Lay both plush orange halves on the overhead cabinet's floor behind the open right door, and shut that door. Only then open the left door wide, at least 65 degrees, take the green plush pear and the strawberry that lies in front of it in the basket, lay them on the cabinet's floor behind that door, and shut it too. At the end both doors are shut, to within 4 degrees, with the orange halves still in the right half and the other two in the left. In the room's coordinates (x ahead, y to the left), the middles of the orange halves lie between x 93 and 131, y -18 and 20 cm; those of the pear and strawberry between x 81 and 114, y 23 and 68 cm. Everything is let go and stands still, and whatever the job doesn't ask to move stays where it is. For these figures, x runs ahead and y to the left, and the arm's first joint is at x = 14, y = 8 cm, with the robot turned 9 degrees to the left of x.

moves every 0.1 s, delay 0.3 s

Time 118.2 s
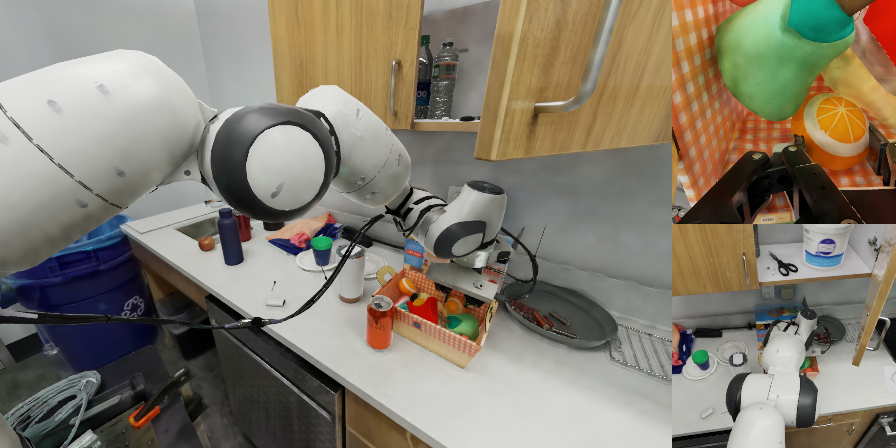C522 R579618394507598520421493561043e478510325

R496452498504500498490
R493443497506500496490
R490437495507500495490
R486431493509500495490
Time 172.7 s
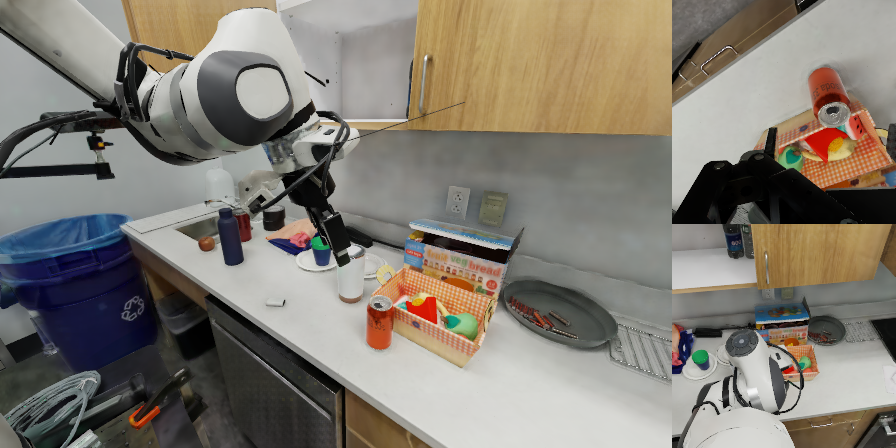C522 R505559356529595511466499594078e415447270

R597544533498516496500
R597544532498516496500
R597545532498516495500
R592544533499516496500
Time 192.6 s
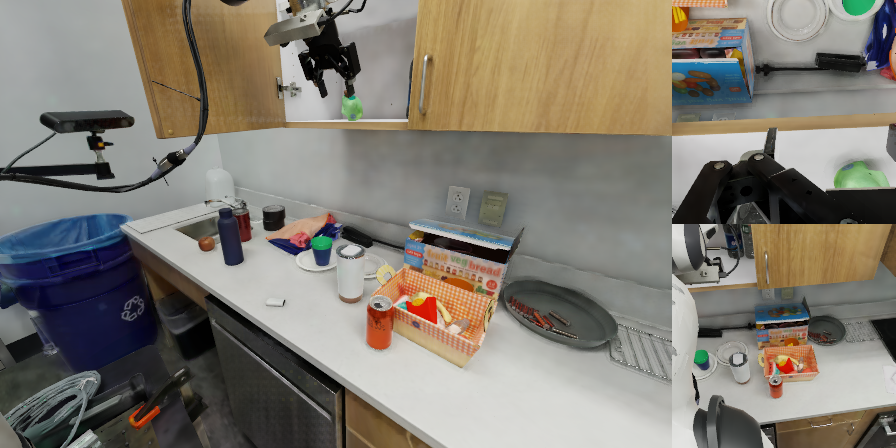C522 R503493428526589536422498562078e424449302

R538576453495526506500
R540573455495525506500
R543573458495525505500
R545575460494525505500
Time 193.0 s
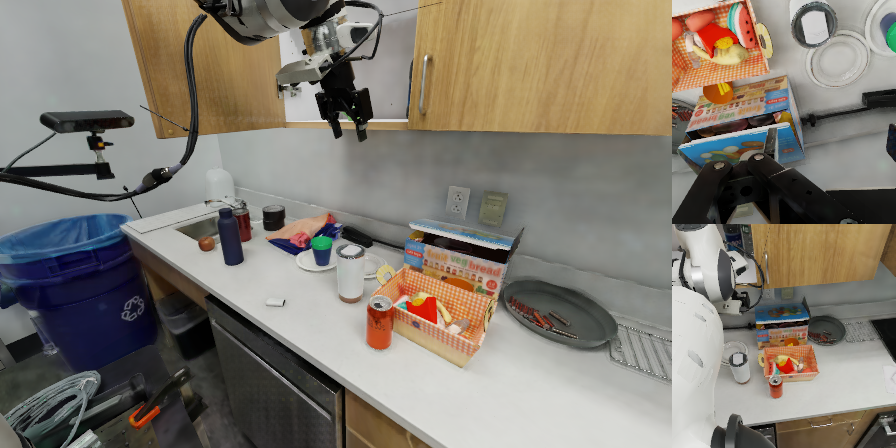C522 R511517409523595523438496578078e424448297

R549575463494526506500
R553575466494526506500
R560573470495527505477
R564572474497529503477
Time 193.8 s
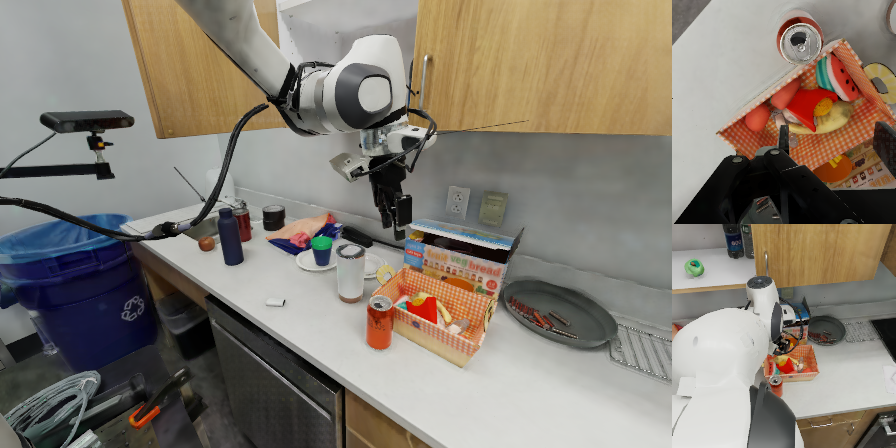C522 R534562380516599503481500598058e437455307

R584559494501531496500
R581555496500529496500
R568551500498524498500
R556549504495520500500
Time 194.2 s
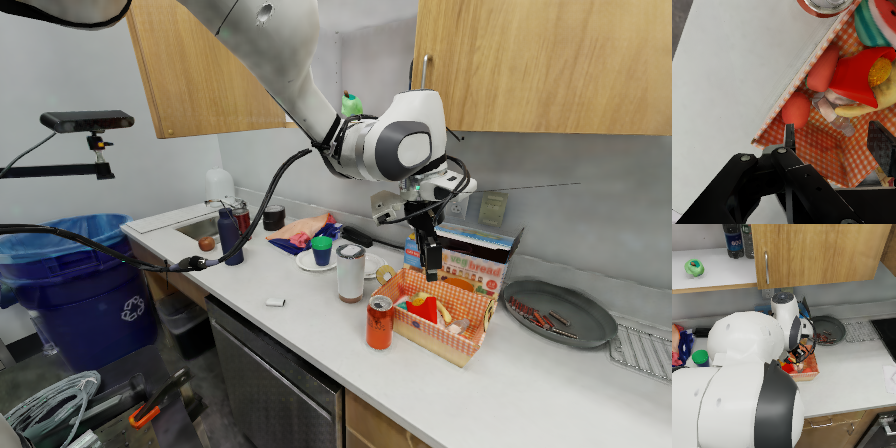C522 R553581372517599498513500599055e450465317

R539546507490513506500
R527545509485508511500
R521537511485505511500
R519531511486504509500
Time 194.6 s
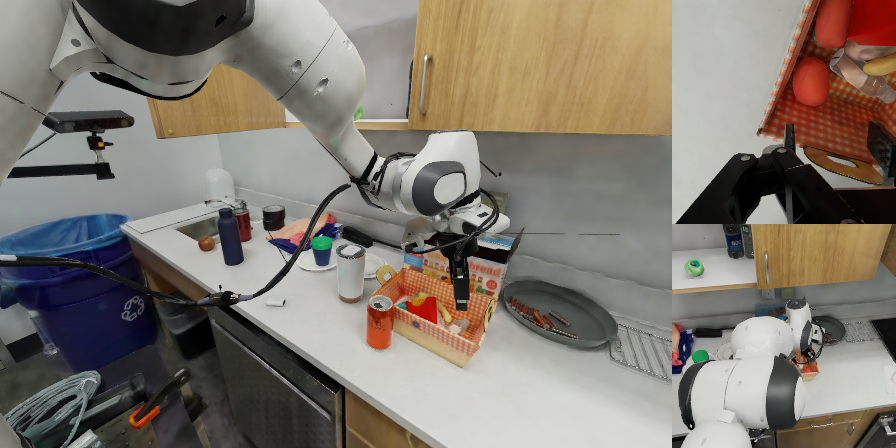C522 R568596367516598491534503594055e461480325

R518522510490503504500
R516515507494503501500
R514508505496502499500
R511503502497503499500
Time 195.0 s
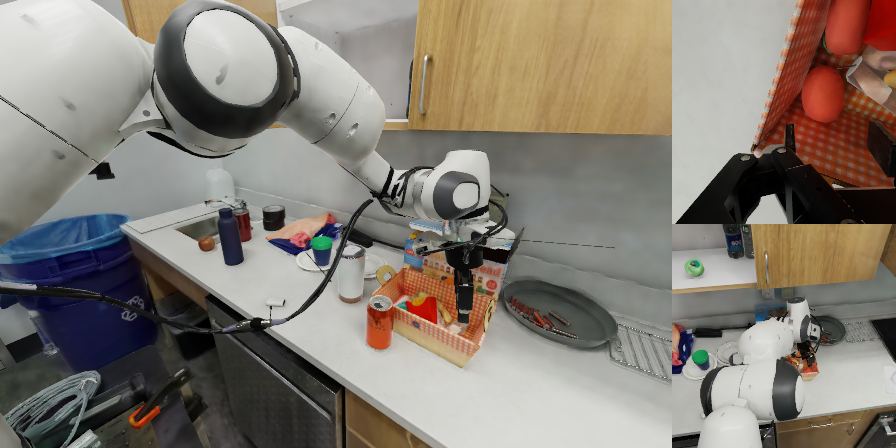C522 R570605368503597478535519591055e469495330

R509501502498503499500
R508502502498503498500
R508502503498502498500
R508501505499501497500
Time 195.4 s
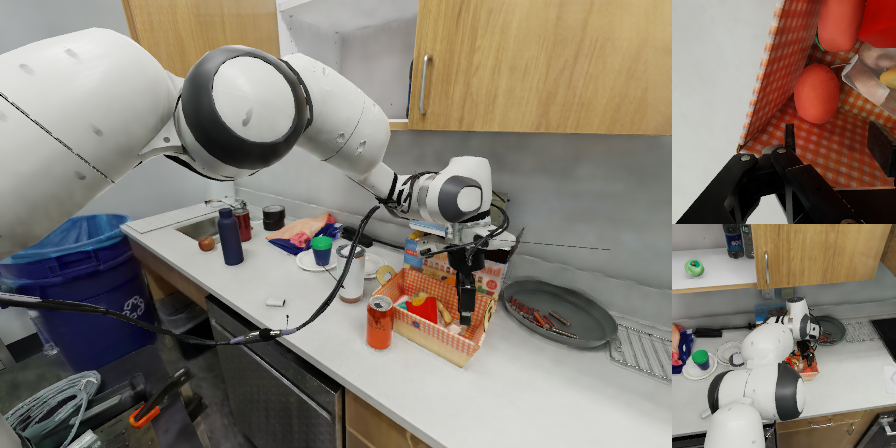C522 R572608369502597475535522591055e471502331

R508497506
R506494505
R504493502
R501494500
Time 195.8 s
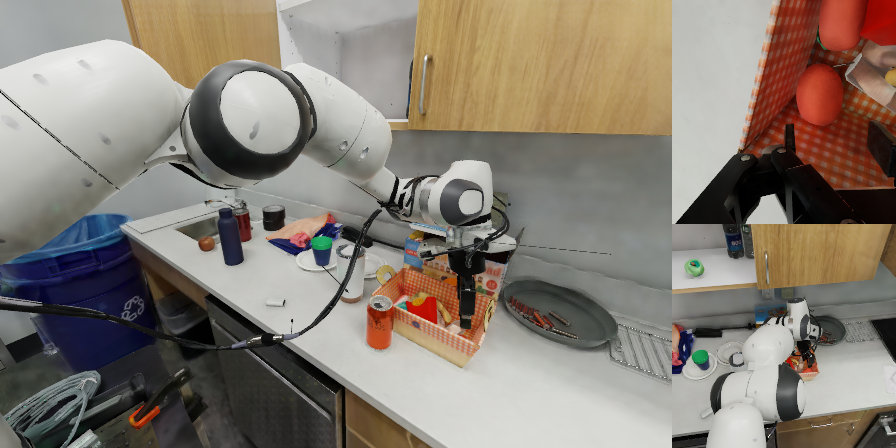C522 R573610369501597474538524590055e472505331

R499497498
R498499498
R497499499
R497499499
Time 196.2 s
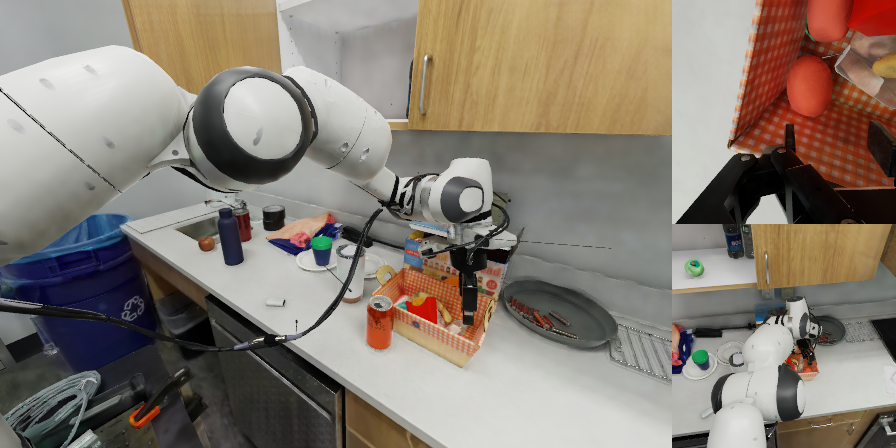C522 R575609370503597474538523590055e472506331

R497499499
R497499499
R497499499
R497499499
R497499499
R497499499
R498498500
R498498501
hold
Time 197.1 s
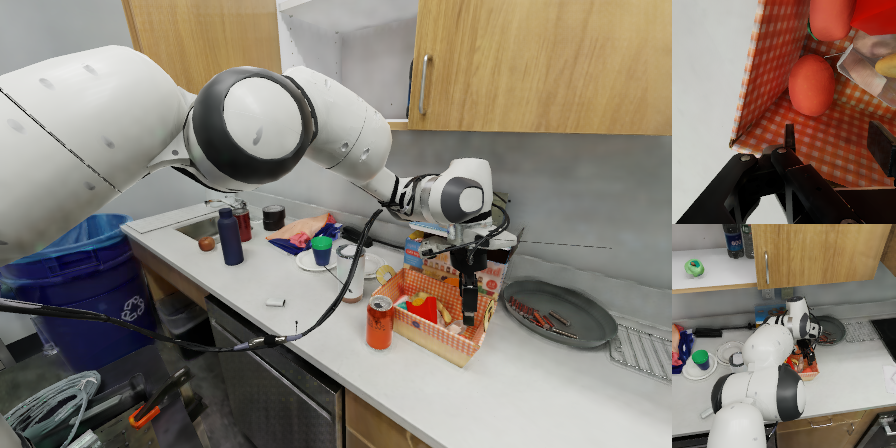C522 R575609370503596474538523590055e472506331

hold
hold
hold
R502502500
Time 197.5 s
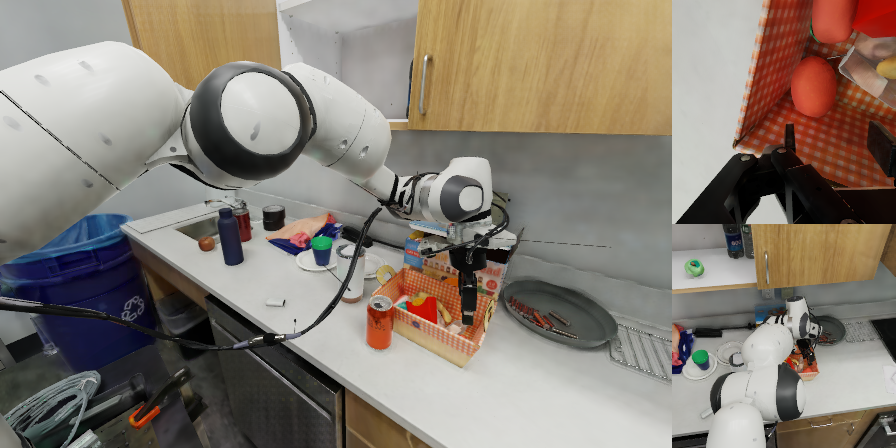C522 R574608370503596474538523590055e472505331

R502501500
R501507500499500501500
R500512499
R499518498498500502500
R499523497497500502500
R499526497497500503500
R500525498497500502500
R502524500497500502500
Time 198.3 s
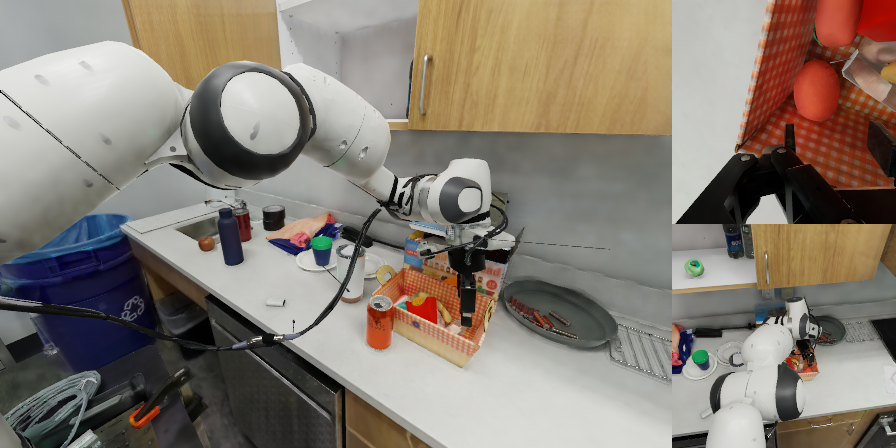C522 R573609369502596473538524589055e472505331

R503522500497500502500
R504522501498500502500
R504522500498500502500
R505521500
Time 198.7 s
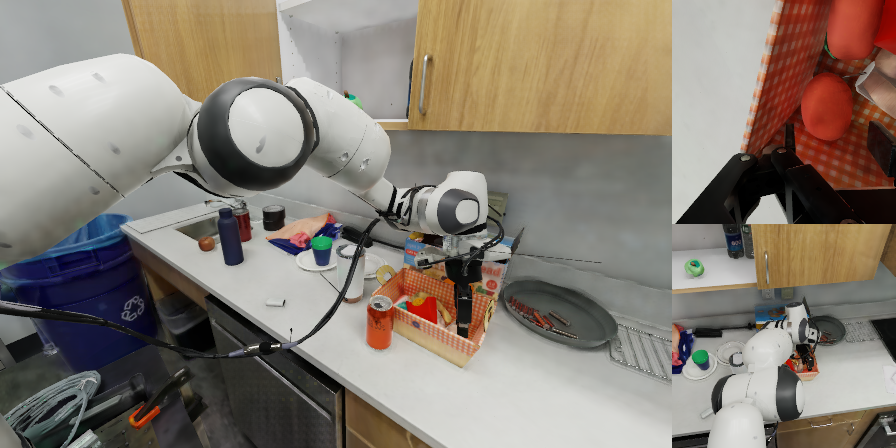C522 R571615367500595470537528589055e472509332

R506519499499500502500
R506517500
R506515500
R506511502
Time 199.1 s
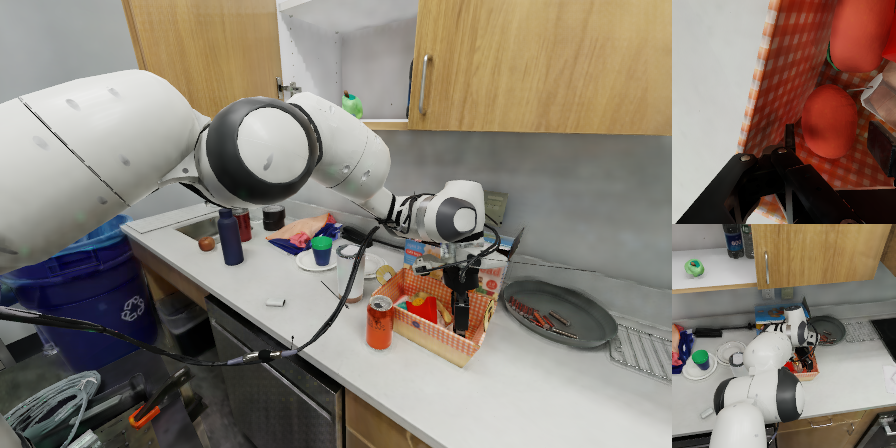C522 R570620367499595468536530588055e473512332

R506509502
R505508502
R505507502
R505507502
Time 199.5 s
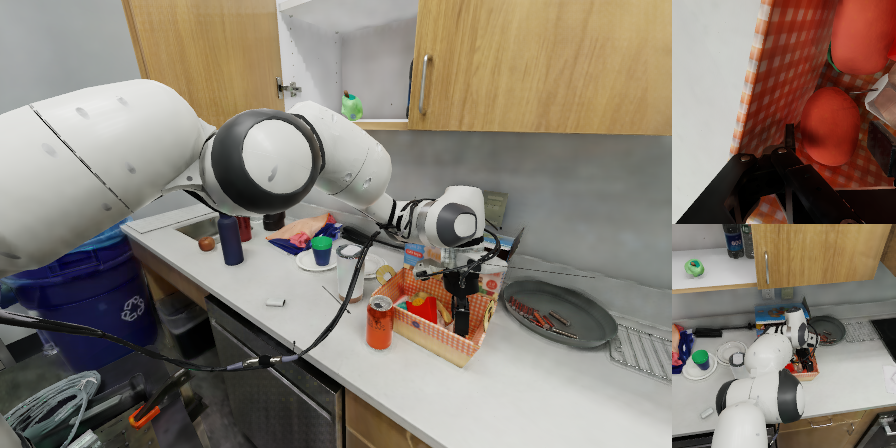C522 R570622366498594467536531588055e474515332

R505507502
R506506503
R507503506
R507497508
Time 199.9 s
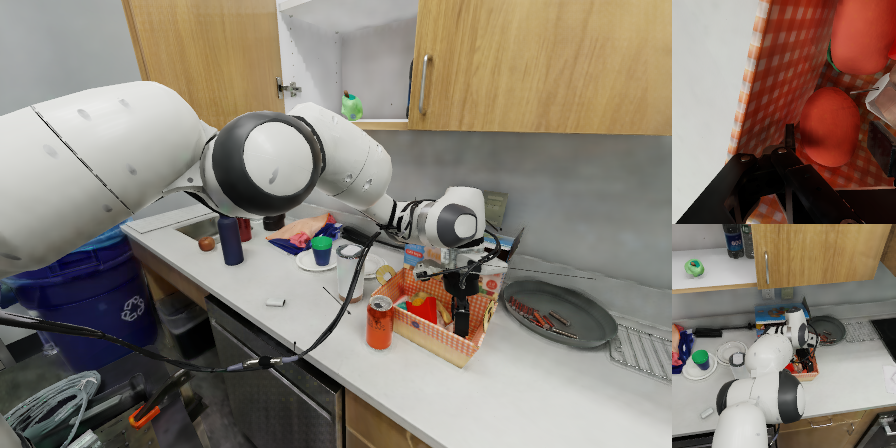C522 R570623365497594467536532588055e474516332

R506493509
R504491507
R501493504
R499496501
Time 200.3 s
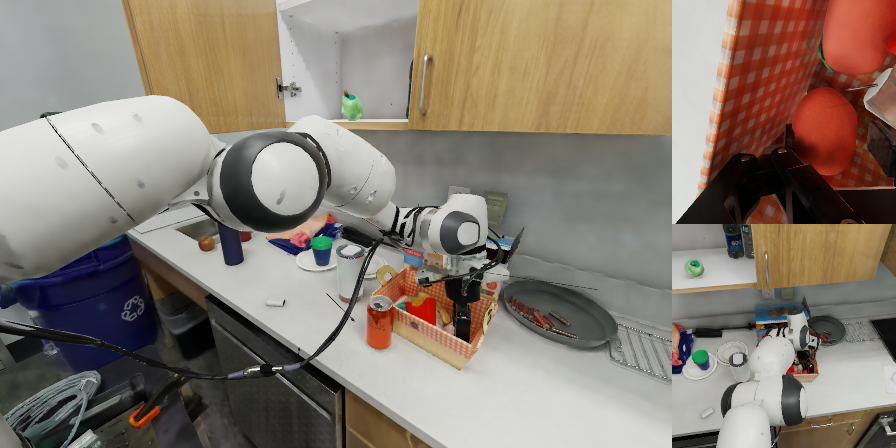C522 R571626365496594467536532587055e475520331

R498499499
R497499499
R497499499
R497499499
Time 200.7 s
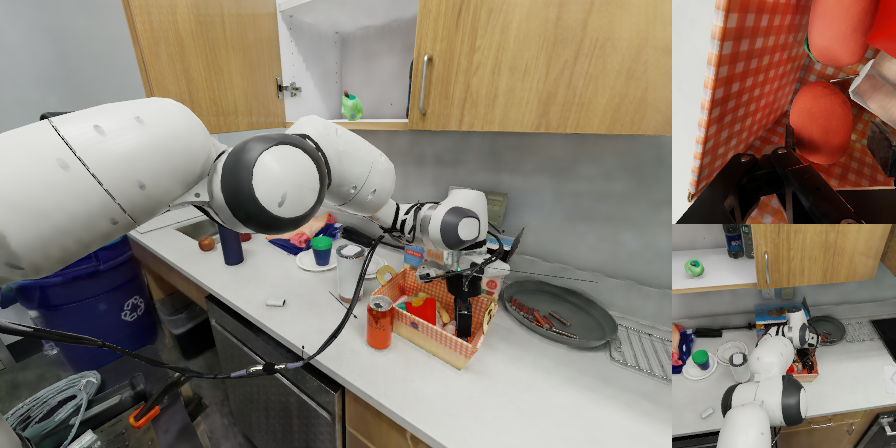C522 R572625367498595468536531588055e476520331

R497499499
R497499499
R497499499
R498499499
R498498500
R499498500
R499498501
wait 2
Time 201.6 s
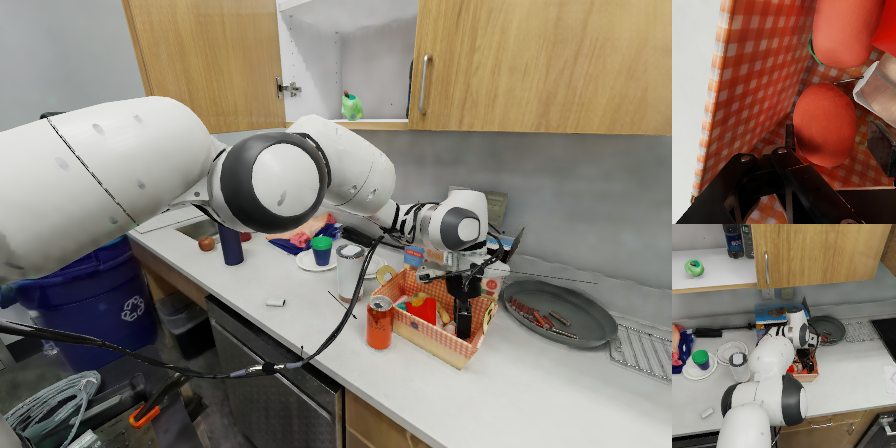C522 R572625366497595468536531588055e475520331

hold
R502502500
R502502500
hold
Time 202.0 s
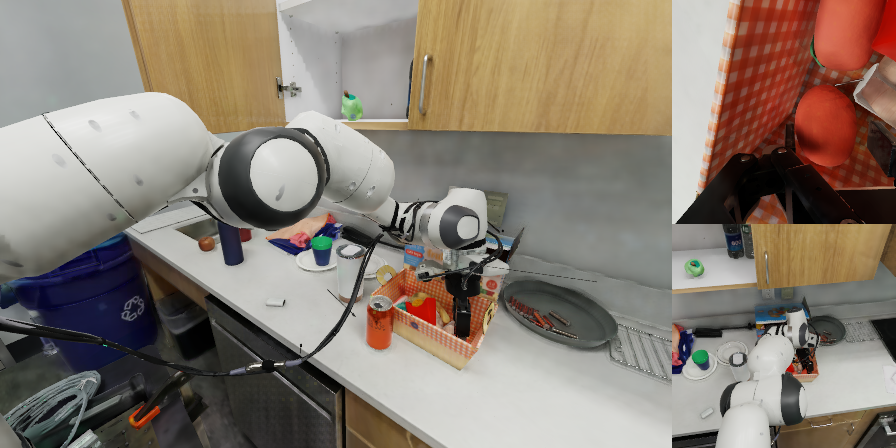C522 R571624367497595468536531588055e475519331

hold
R501501500500499500460
R501501500500499500460
R501501500500499500460
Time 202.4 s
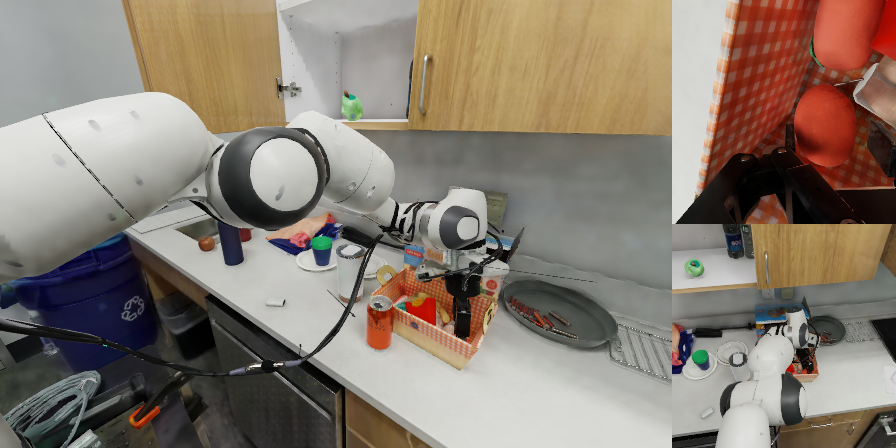C522 R571624367497595468536531588055e475519331

R501501500500500500461
R501501500500500500469
R501501500499500500469
R501501500500500500469
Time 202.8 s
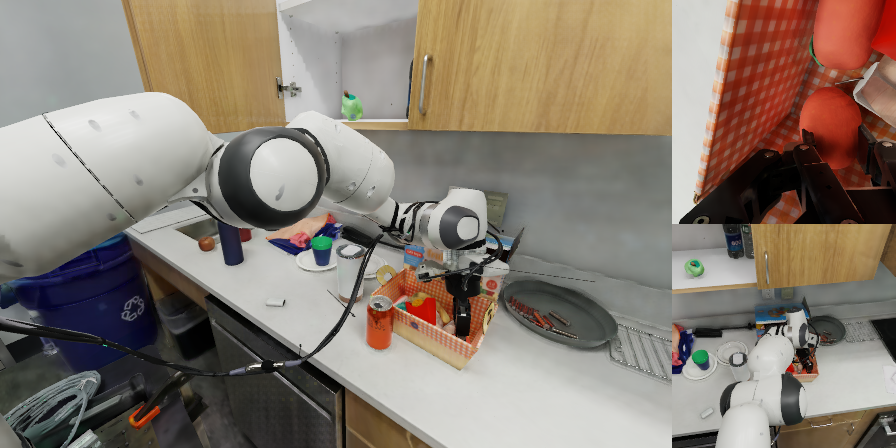C522 R571624367497595468536531588031e475519331

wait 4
R501494500500500499490
R501486501501500498490
R501476502502500497490
R500466501503500496490
R495452499506500494490
R490441497509500492490
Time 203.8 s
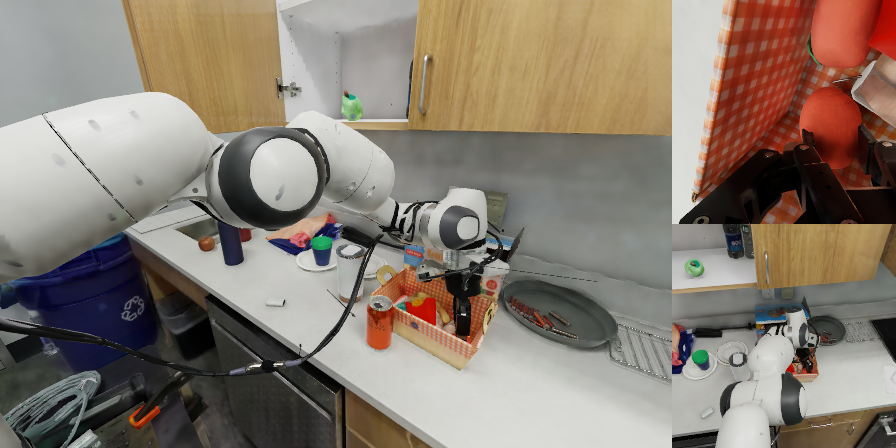C522 R572624367498595468536530588031e475517331

R484431495512501491490
R477426492513501491490
R468425493514499492490
R462427495514497492490
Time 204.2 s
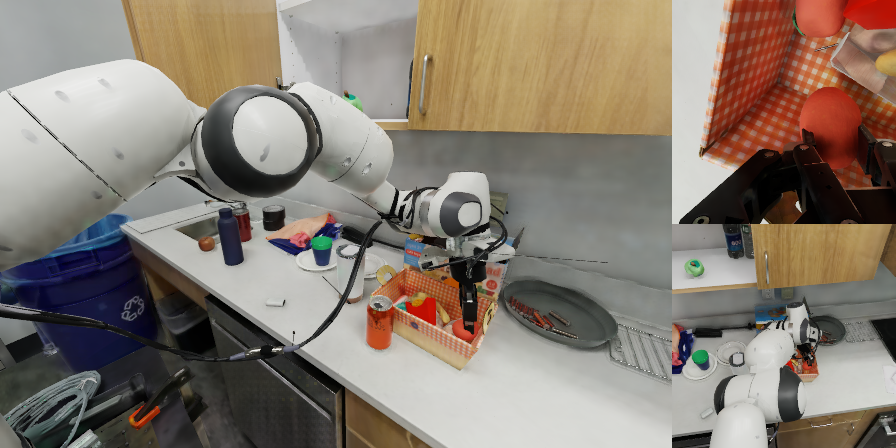C522 R576613370507597475537520590031e472507331

R447433502510486496490
R436437508506477500490
R427440515503469502490
R425441519501465503490
